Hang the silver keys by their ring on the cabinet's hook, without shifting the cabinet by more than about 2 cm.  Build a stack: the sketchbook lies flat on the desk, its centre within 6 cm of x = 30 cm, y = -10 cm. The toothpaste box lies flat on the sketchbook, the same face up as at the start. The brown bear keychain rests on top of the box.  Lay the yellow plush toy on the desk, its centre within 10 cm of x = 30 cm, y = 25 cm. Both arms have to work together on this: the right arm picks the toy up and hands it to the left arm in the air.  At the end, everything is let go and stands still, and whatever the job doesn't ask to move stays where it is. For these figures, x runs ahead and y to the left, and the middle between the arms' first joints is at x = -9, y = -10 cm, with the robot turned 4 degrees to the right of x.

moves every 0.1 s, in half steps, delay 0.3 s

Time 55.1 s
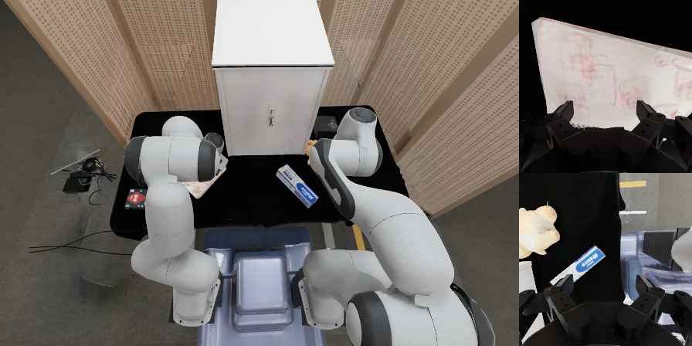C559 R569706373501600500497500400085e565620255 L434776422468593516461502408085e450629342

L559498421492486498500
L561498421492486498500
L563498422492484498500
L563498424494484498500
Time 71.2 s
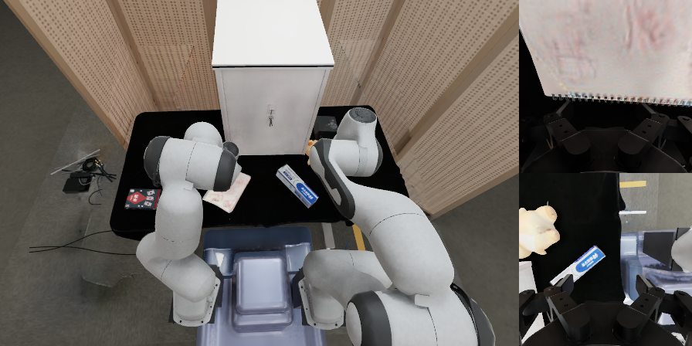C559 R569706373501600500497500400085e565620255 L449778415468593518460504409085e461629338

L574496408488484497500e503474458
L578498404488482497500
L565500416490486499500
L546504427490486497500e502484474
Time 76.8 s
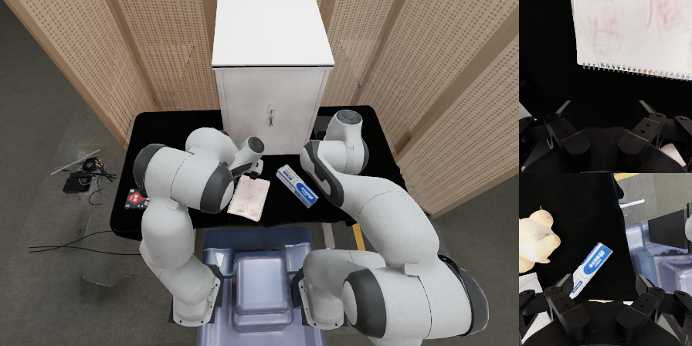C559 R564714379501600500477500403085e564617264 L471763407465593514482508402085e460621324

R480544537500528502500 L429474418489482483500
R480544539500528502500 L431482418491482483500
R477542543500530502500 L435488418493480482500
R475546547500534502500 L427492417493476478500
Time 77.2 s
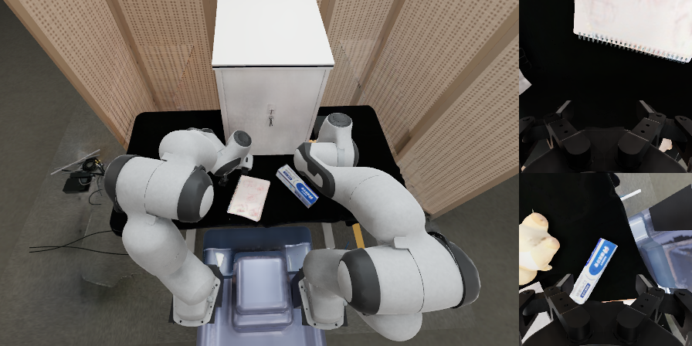C559 R560723385501600500460501408085e563614274 L459754402469594510494508401085e449616315

R478538541500526502500 L444492429495482480500
R477544543498528502500 L444492429497480478500
R475546545500530504500 L444492427497480478500
R473552548500534502500 L436494424497478476500
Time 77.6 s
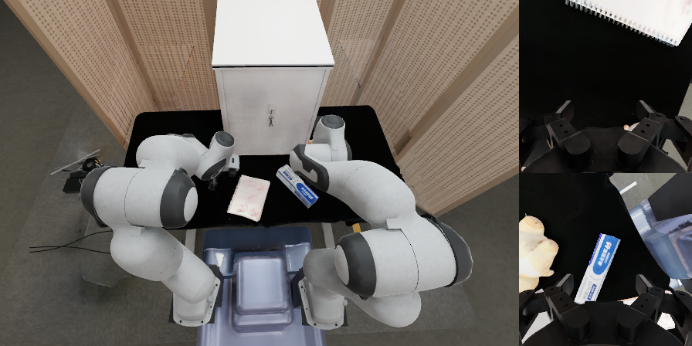C559 R558729389502600500448501415085e562613282 L448753396473596505507507400085e442614309

R477544543500526502500 L454494433497484478500
R477552543500526502500 L452494433499482476500
R479560545500528502500 L450494431499482476500
R479570549500532502500 L442496426500478474500
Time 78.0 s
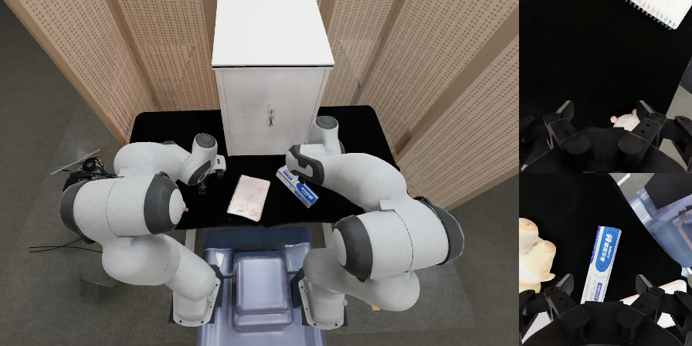C559 R555735393501600500437501422085e562613290 L437753390478598502520506402085e436613303

R484560541498524500500 L458496435499484478500
R488564535498516500500 L464494438501486478500
R492562530500512498500 L473494444501488478500
R496560526500508498500 L477496447501488480500
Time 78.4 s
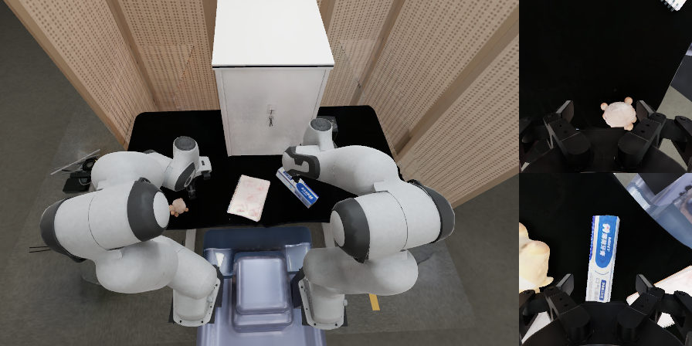C559 R551742397500600500427500432085e563613299 L426753384484599500533505406085e430613297

R497554522500506498500 L481498449501490480500
R497546520500506500500 L487498453501494482500
R497536520 L498498460501498484500
R499530518 L504498464501498484500
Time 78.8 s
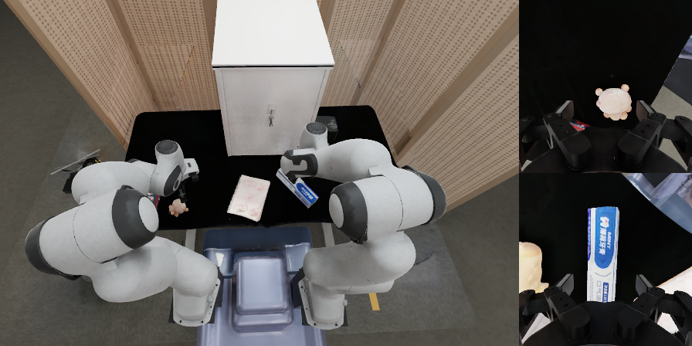C559 R550750399500600499423499436085e564615308 L418753379490599499543504410085e427614291

R499526518 L508498466501500486500
R499524516 L508498466501500486500
R499524516 L506498466501500486500
R501526514 L506500466499500486500
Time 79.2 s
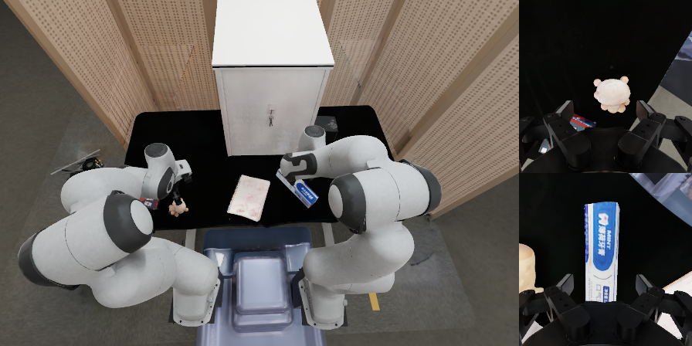C559 R550755399500600498422499437085e564616313 L413753376493600499548503412085e425614288

R501524514 L508500466499500486500
R501518514 L514498471499502488500
R501514514 L518498473501504488500
R501510514 L522498473501506488500
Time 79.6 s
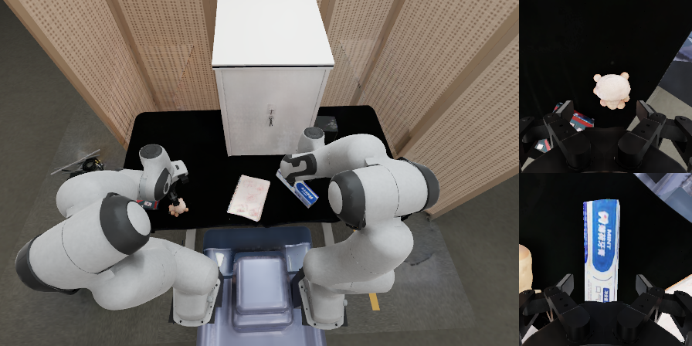C559 R550757399500600498422499437085e565616315 L411753375494600500550502413085e424615287

R501508514 L524498473499506488500
R501508514 L524498475499506490500
R501508512 L524498475499506490500
R500506508 L519498477498506492500
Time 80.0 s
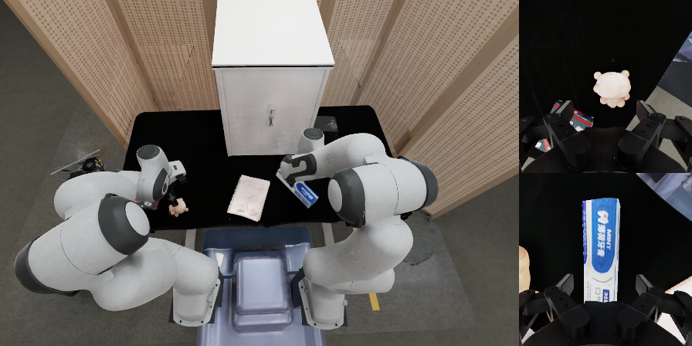C559 R550759400500600498422499437085e565617317 L410753374495600500552502414085e424615286

R500504504 L515496483498506494500
L509496490
L504496496
hold
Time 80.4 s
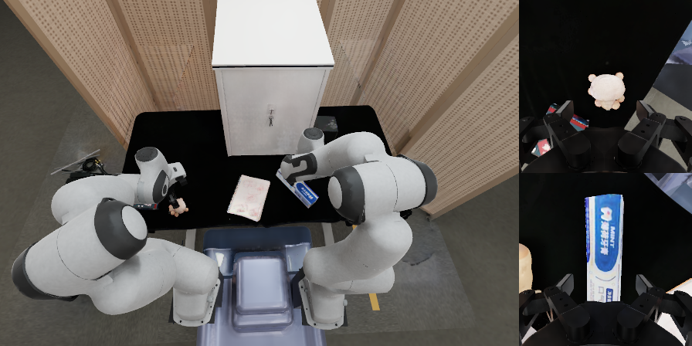C559 R550760401500600499422499438085e565617318 L412753372499600500550500414085e423615283

hold
L498502502
L496504502
L496504502
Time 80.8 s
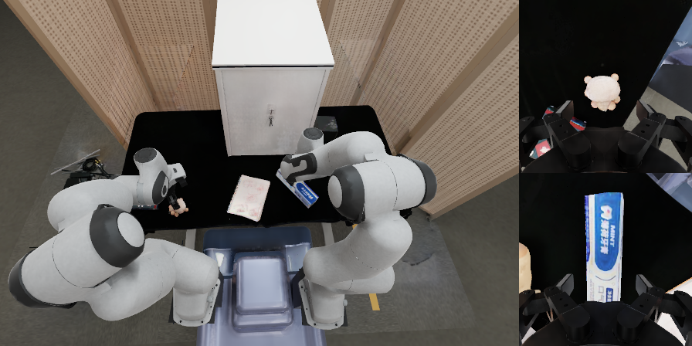C559 R550760401500600499422499438085e565618319 L413752371501600500549499413085e423616281

L494504502
L494504502
L496502502
L496502504
L496500504
L496498506
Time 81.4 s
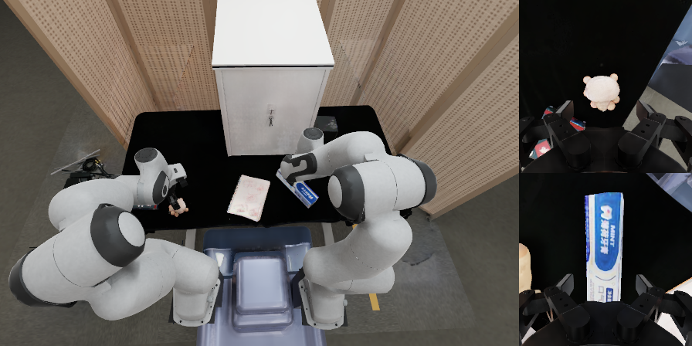C559 R550760401500600499422499438085e565618319 L413753371500600499549499413085e423615281

L498498506
hold
hold
hold
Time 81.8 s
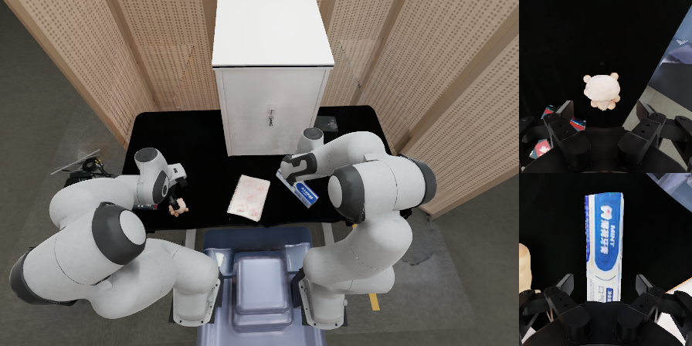C559 R550760401500600499422499438085e565618319 L413753371500600499549499413085e423615282

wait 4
L504518502502496500500
L506536504502492500500
R500518496 L508564506502488500500
R502536494 L508588504502486500500
R502558496 L506596500500490500500
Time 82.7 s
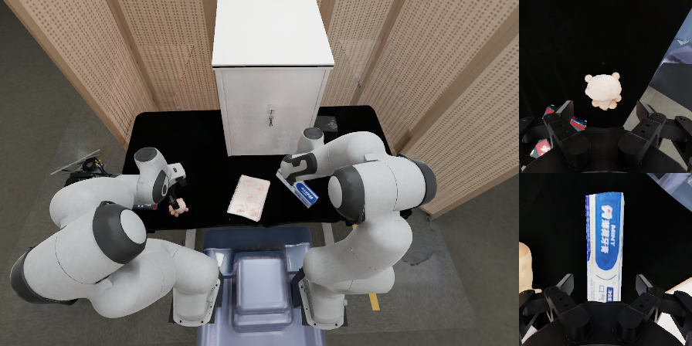C559 R550760402500600499422500438085e565617319 L412753372500600499549499413085e424615284

R500578500 L498596496
R500582504 L490580495498500506500
R500578508 L484564495500504508500
R499562510 L482546495499506510500
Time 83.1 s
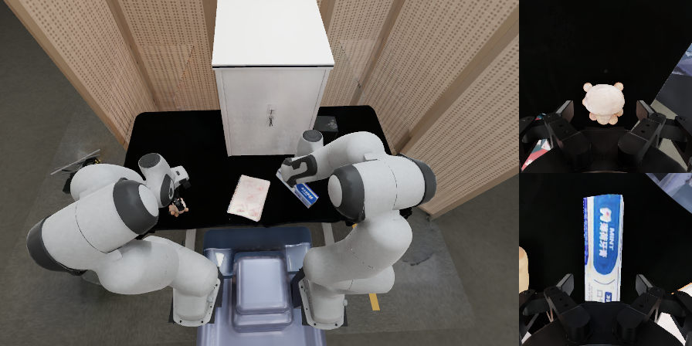C559 R550762400501600499422500437085e566618320 L415763373503600501556499417085e428614297

R497548514 L482534497500508508500
R495532516 L486520501500508508500
R495522518 L488510505500506504500
R495516518502502500460 L488502505502506504460
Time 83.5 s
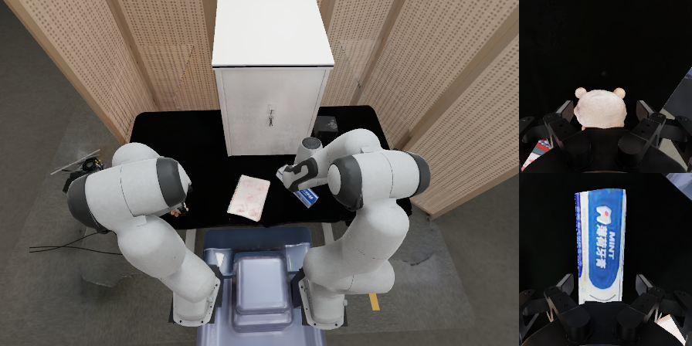C559 R551771399500600499422500437085e567621327 L415771372503600500558499418085e437615313

R495514520502502500460 L488498503502504502460
R497514518502502500460 L492498502502504500460
R495514516500502500460 L492498502502504500460
R495512510500500500460 L494498500502504500460
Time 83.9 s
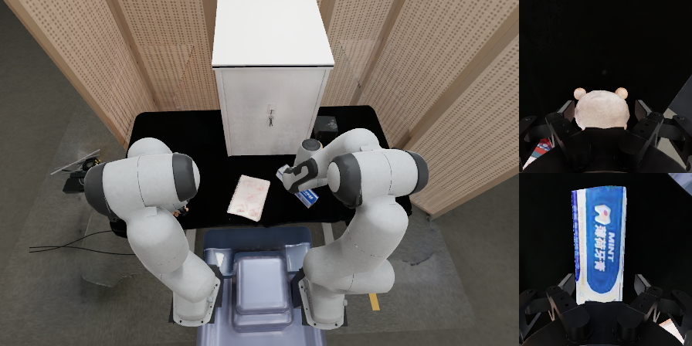C559 R551773399500600499422500437077e567622329 L414774372500600499557499418077e442617319

R496512506500500500460 L496500498500502500460
R498508504500500500460e501506510 L500500498500502500460
R500508504500500502460 L502500498500502500460
R500508504500500502460
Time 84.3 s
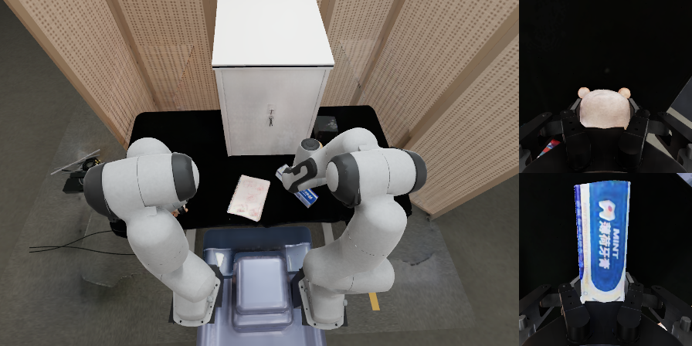C559 R550773400501600500422500438049e567622329 L413774373500600500556500417058e441617319

R500508504
R500508504
R500508504
R500508504
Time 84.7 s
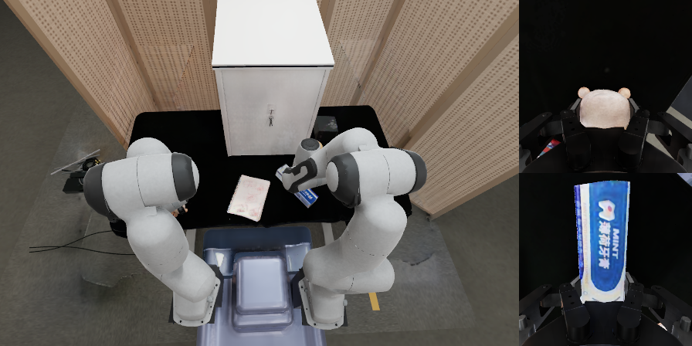C559 R550773400501600500422501438049e567622329 L413774373500600500555500417058e441617319

R500490504 L500482498
R500472504 L500464498
R500444504 L504428498
R500416502 L516398499502492494490e370484298
R500414496 L520390495503490490490e380492288
R502422492 L510390497504488492490e400502298
R505440486 L500402500506488492490
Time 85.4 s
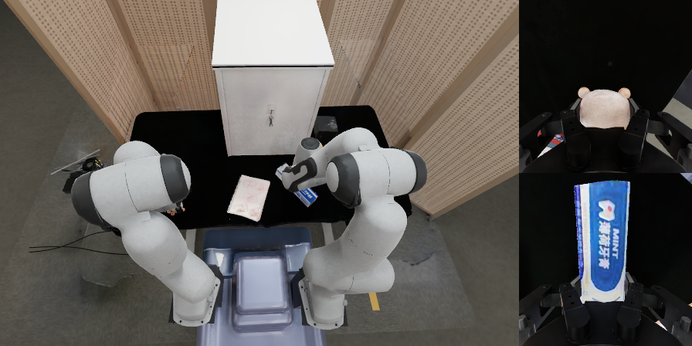C559 R550771401500600501421501438049e566622328 L411771373496600499551501414058e436616313

R505456482 L502424498504490494490
R505468480 L504446494500492498490
R505474480 L504464492496492500490
R503478480 L503474490496494502490
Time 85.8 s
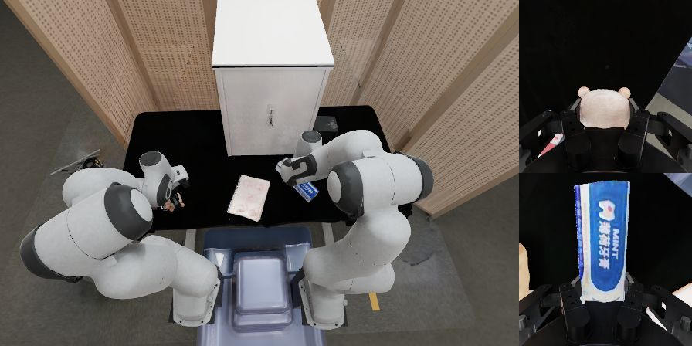C559 R549763403501600502421502438049e566619322 L413758373499600501552501415058e424615291

R503480480 L501478490494494502490
R503480480 L497476490494494502490
R503480480 L495474490496492502490
R503480482 L494476492496492502490
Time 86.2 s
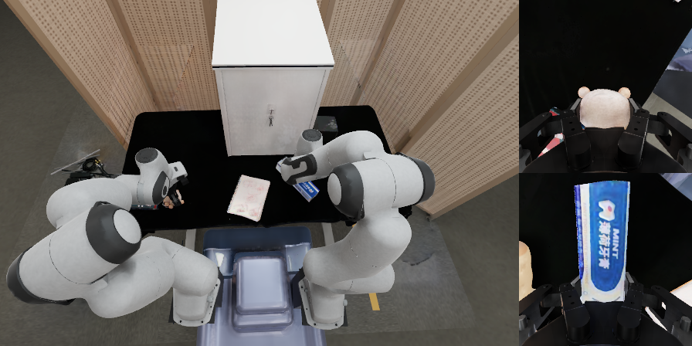C559 R550761403501600501421501438049e565618320 L414753374500600502553502415058e421616282

R505482484 L492482492496492502490
R505486486 L492486492496494502490
R503494490 L492490492494494502490
R500500494 L492492492494494502490
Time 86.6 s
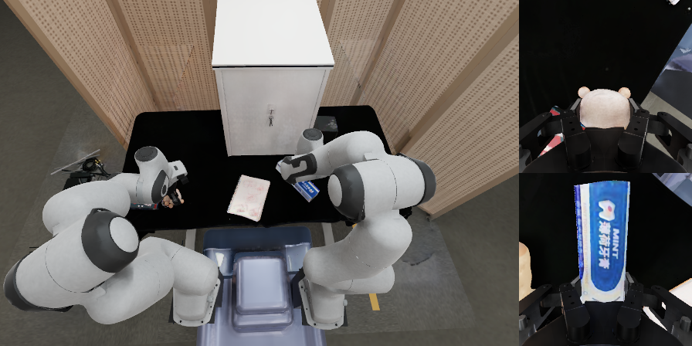C559 R550761402500600500421500438049e565618319 L414751373500600502553502415058e421616279

L492494492494494502490
R498504502 L494494496496494502490
R500504504 L496496498
R500502504
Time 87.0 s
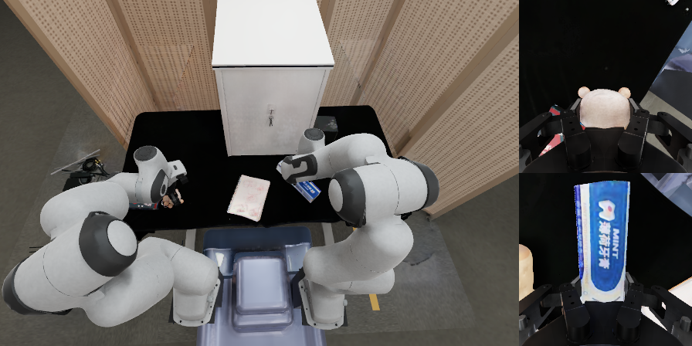C559 R550759400500600500422500437049e565617316 L414750373501600502553501415058e420617278

R500502504
R500502504
R500502504
R500502504
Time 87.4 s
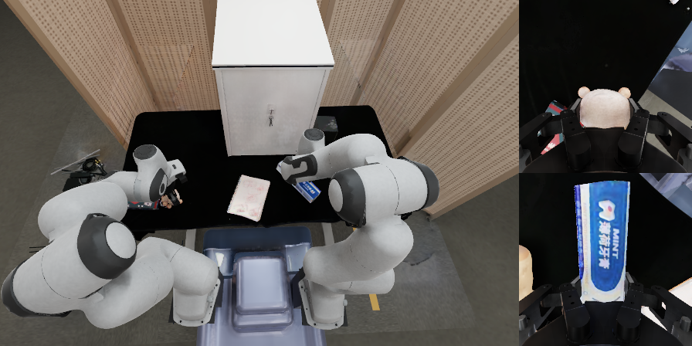C559 R550759400500600500422500437049e565617316 L413749372500600500555500417058e420617277

R500502504
R500502504
R500502504
R500502504
R498502504
R498502504
R498502504
R498502504
R498502504
R500502504
R500502504
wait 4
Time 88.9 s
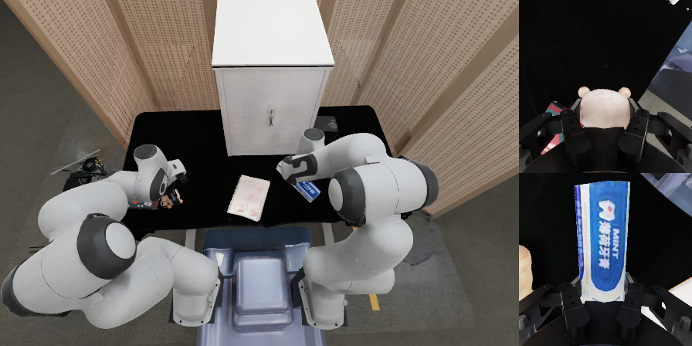C559 R550759400500600500422500438049e565617317 L413749372500600500555500417058e420617277

hold
R494496498500494500490
R488492497500486498490
R474492492500472498490
R461492490500462498490
R451494485500454498490
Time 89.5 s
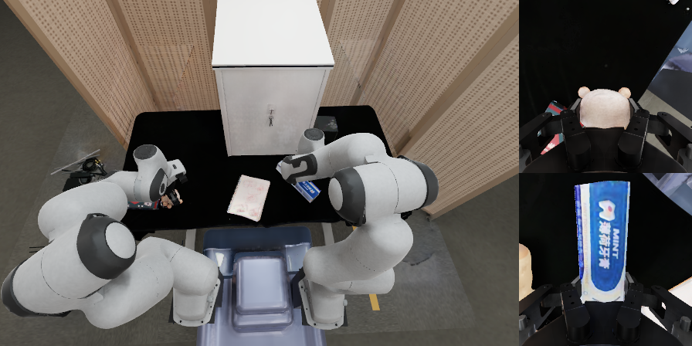C559 R550759401500600500422500437049e565617317 L413749372500600500555500417058e420617277

R445494485500448498490
R447494483500446498490
R449494483500446498490
R449496483500446498490
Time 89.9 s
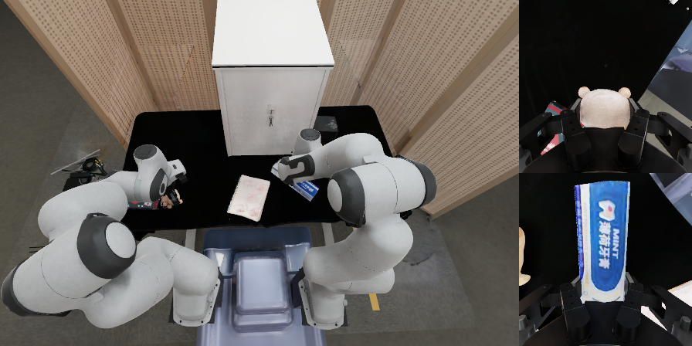C559 R545759400500600500435500424049e564617317 L413749372500600500555500417058e420617277

R451496483500446498490
R449496483500446498490
R449498485500444498490
R449498485500444498490
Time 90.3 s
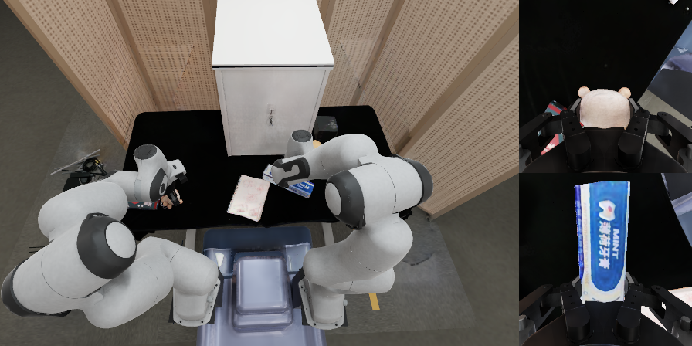C559 R539759398499600500455500411049e563617317 L413749372500600500555500417058e420617277

R449498485500444498490
R449500485500446496490
R451500487500446496490
R451502487498444496490
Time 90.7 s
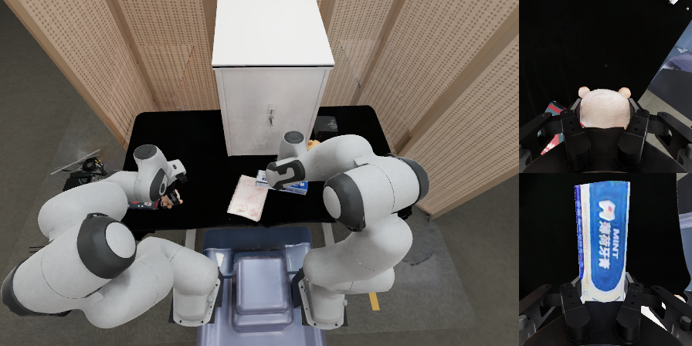C559 R530758396499600500484500401049e561617316 L413749372500600500555500417058e420617277

R451502487498444496490
R451502487498444496490
R451502485498444496490
R453502485498444496490
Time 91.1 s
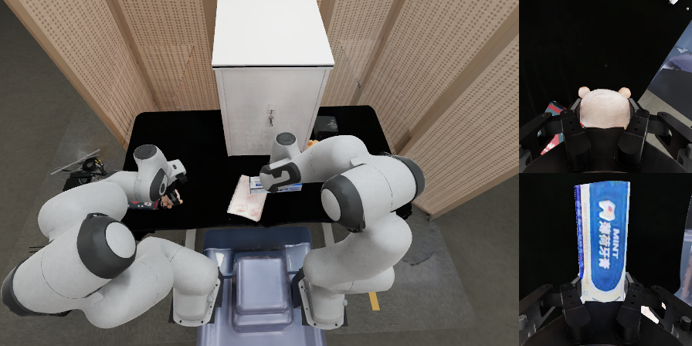C559 R524758395499600501507501400049e560617317 L413749372500600500555500417058e420617277

R453500485498444496490
R453500485498444496490
R453500483498444494490
R453502483498444494490
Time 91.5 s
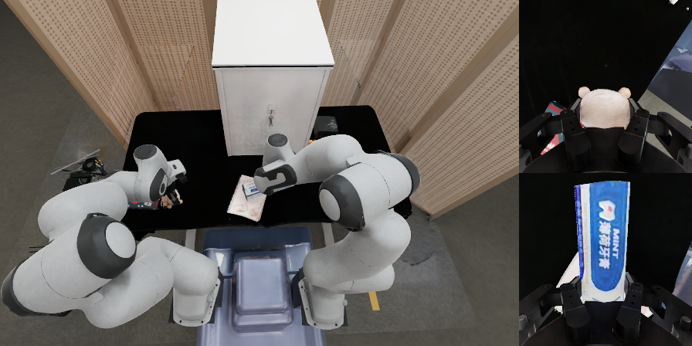C559 R516759393498600501534501406049e559618318 L413749372500600500555500417058e420617277

R453502483498444494490
R453502483498444494490
R455504483498444494490
R455504483498444494490
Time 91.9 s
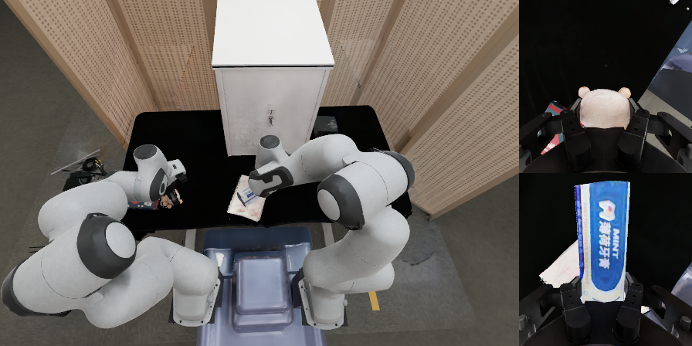C559 R508759392498600501561502420049e558618320 L413749372500600500555500417058e420617277

R455506483498442494490
R455508483498444494490
R455512483498444492490
R465522486498454492490
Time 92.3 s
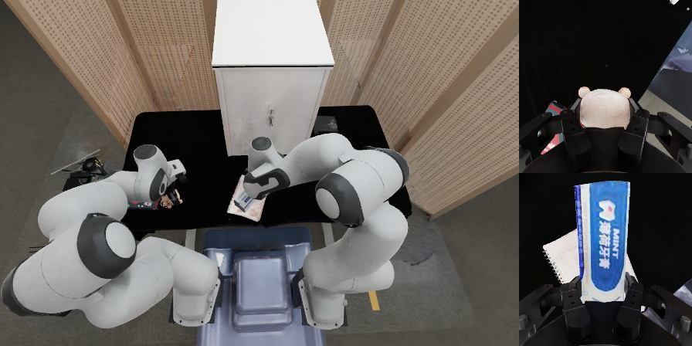C559 R501759390497600501580503440049e557619322 L413749372500600500555500417058e420617277

R473530488496466494490
R483534491496474494490
R490528495498482494490
R496524498498488494490
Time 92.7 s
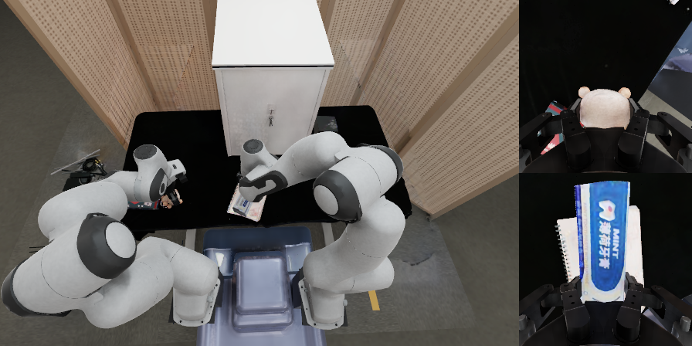C559 R494761388498600501592503461049e556621325 L413749372500600500555500417058e420617277

R498522500500492496490
R500520502502494496490
R500518502502496496490
R500518502
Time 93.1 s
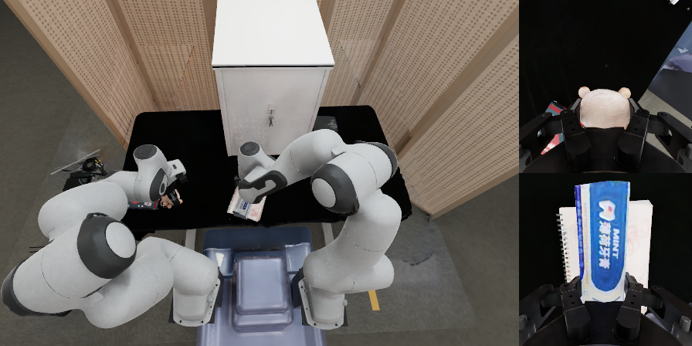C559 R492765387498600499595501468049e555623329 L413749372500600500555500417058e420617277

R498520502
R498516502
R496510500
R496506500504500496536
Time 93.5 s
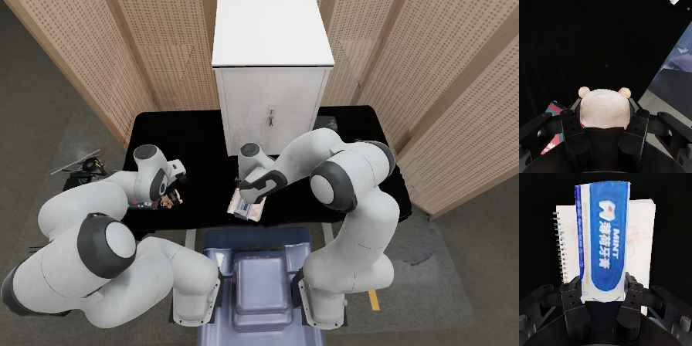C559 R493768387498600499595501470049e555625332 L413749372500600500555500417058e420617277

R496502502504500496536
R498500502504500496536
R498500500504500496529
R500502498502502496521
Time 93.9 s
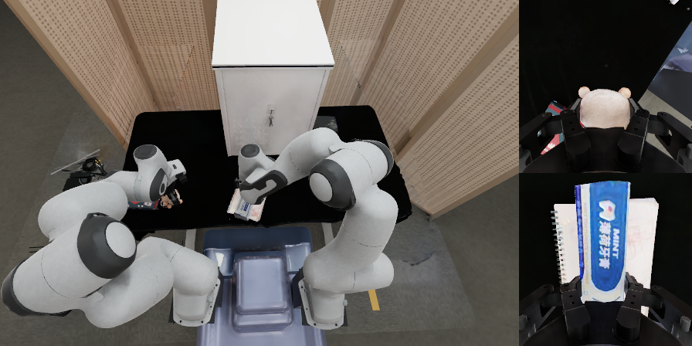C559 R493769387498600498596501470049e555626333 L413749372500600500555500417058e420617277

R502502496500502498512
R502502498
R504502498
R504502498
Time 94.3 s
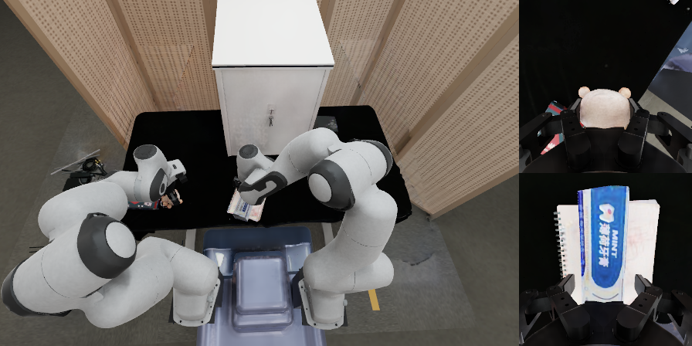C559 R492769388499600500595501470083e555626333 L413749372500600500555500417058e420617277

hold
hold
hold
hold
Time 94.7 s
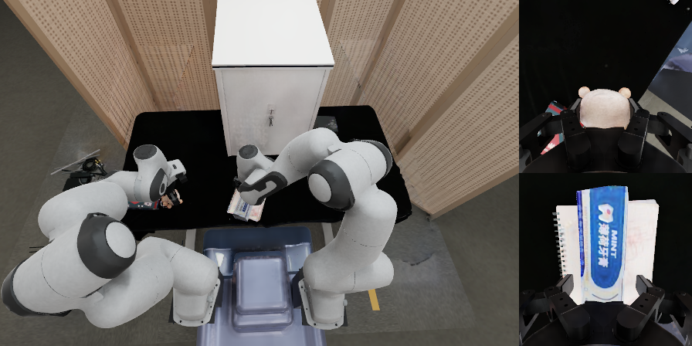C559 R492769388500600500595500470085e554626333 L413749372500600500555500417058e420617277

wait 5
R502476498
R502454498
R502424498
R502398500
R504384500
R516380501502500498500
R524384499502504500500
R532386500500508502500
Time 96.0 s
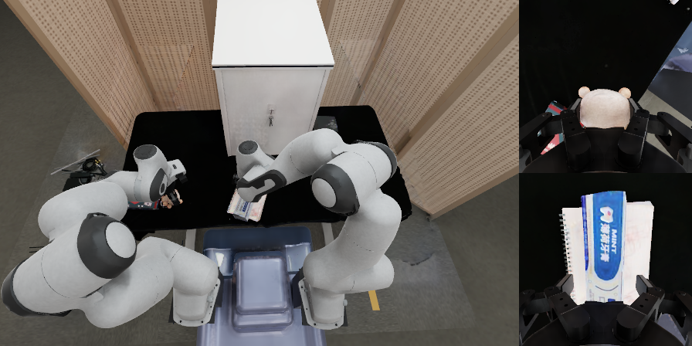C559 R492764387499600499595500469085e555623329 L413749372500600500555500417058e420617277

R530418498500506502500
R548432501500516504500
R562444502500526506500
R564458500498526508500 Le490504493
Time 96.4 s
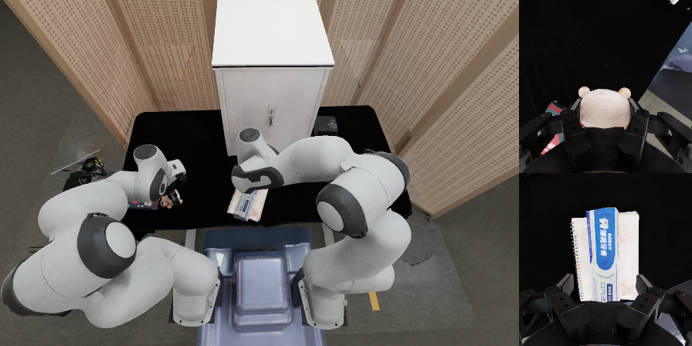C559 R493746389499600500594501465085e556617315 L413749372500600500555500417058e420617277

R580468505500532508500 Le488504493
R590474507499538510500
R572482502500528508500
R578486503500530508500 L500494502
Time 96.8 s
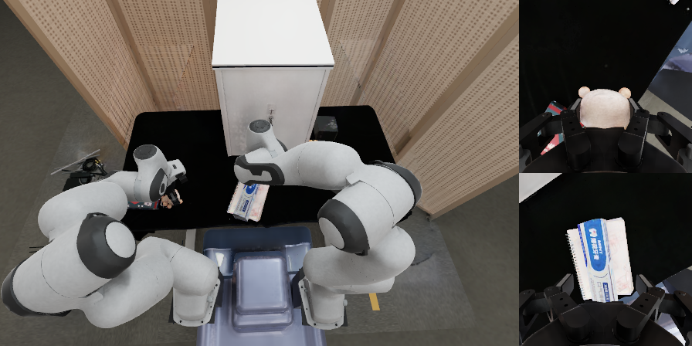C559 R500739391496600499588503453085e556615306 L413749372500600500555500417058e420617277

R580488505499536510500 L500494502
R562490500500528508500 L500494500
R572490504501534510500
R578490507501538512500
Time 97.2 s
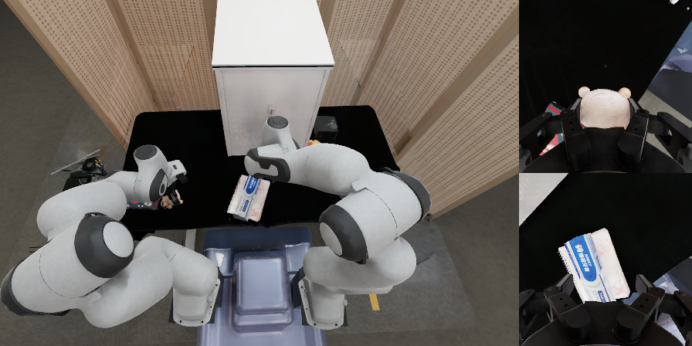C559 R511737394492600499578506438085e556614301 L413749372500600500555500417058e419617277

R562490504501530510500
R572490508504534508500 L500500496
R576490511503540510500 L500502496
R558490507504532508500 L500502496
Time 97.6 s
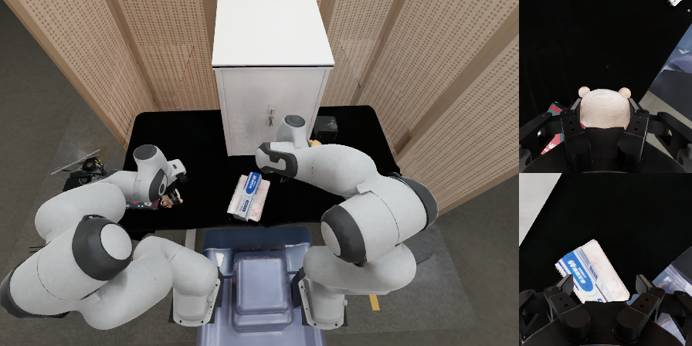C559 R521737395487599499566508426085e557613299 L413749373500600501555501417058e418618276

R568492510503538510500
R573492514503542510500 Le490504495
R558492509504534508500 Le490504495
R567492514504538508500
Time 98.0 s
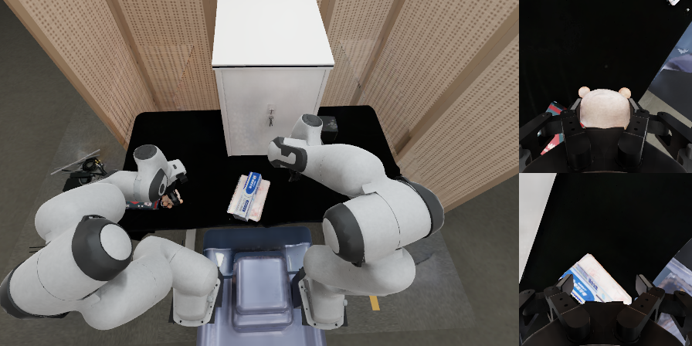C559 R531737397484599500553509416085e559613298 L414749372500600500555500417058e418618276

R573490514503544510500
R555490511506534508500
R565492514505538510500
R571492516505542510500
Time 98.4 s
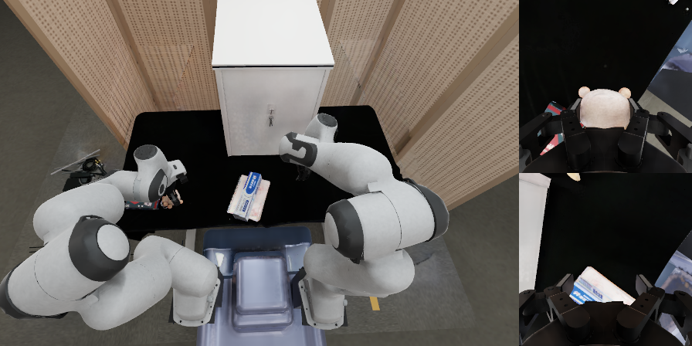C559 R541737400480598502537509407085e560613298 L414749372500600500555500417058e417618276

R557492511506534508500
R567492514504538508500
R573492518503544510500
R555494515504536508500
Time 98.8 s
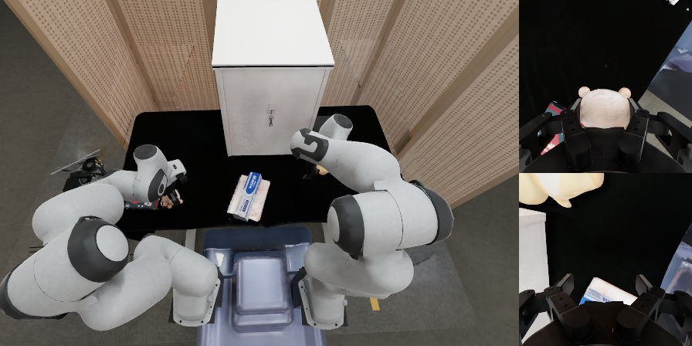C559 R550736402477597505521510403085e561613299 L413749372500600500555500417058e417618276

R563494518503538510500 L522500501500494500490
R571496522503542510500 L542500505500486500490e498500502
R555496521504534508500 L542500505500488500490
R555498523504534508500 L564500504500484500490
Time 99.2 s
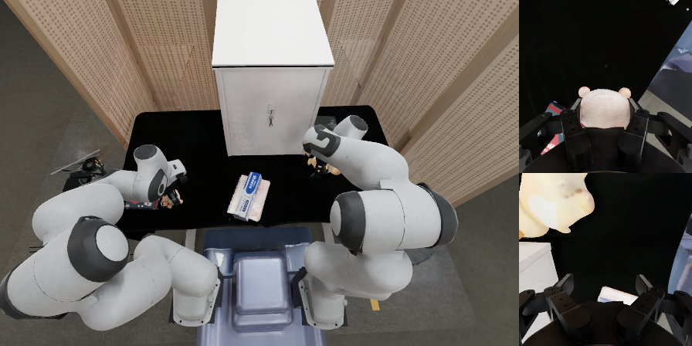C559 R560736404474596509503510401085e563613299 L414749372500600500555500417058e417618276

R552498527503534510500 L580500503500478500490
R556496531503536510500 L594500502500474500490
R562496534503538510500 L604502500500470498490
R564496536503538510500 L608504500500470498490
